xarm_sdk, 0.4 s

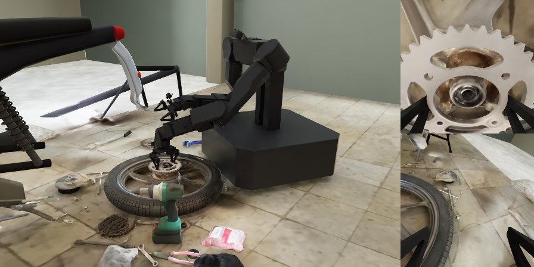R 446 -241 307, 94 0 -35, 11 -95 30, 99. L 500 59 134, -1 2 -100, -94 -34 0, 94. Camera 917 1678 908, -33 -88 -34, -94 35 0
right.set_servo_cartesian([445.9, -241.2, 306.6, 140.0, -62.7, 43.1])
right.set_gripper_position(845)
left.set_servo_cartesian([499.8, 59.4, 133.5, 179.8, 1.6, -69.9])
left.set_gripper_position(801)

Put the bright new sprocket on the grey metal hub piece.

left.set_servo_cartesian([498.4, 58.5, 128.1, 179.7, 1.7, -70.2])
left.set_gripper_position(456)
